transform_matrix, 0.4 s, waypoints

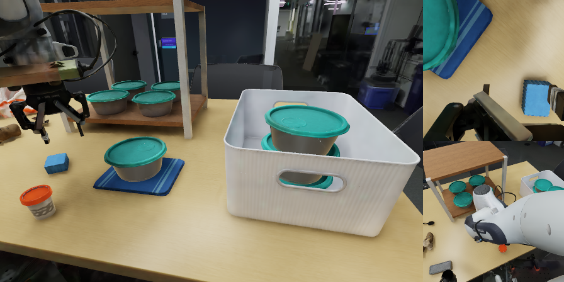R 355 263 106, 4 -1 -100, -89 45 -4, 70. Camera 174 -316 338, 71 54 -46, 59 -80 -2
matrix: -0.449 -0.893 0.037 0.355 -0.894 0.449 -0.010 0.263 -0.008 -0.038 -0.999 0.106; gripper: 0.070

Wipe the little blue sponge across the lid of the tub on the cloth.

matrix: -0.477 -0.879 0.004 0.331 -0.879 0.477 -0.003 0.331 0.001 -0.005 -1.000 0.046
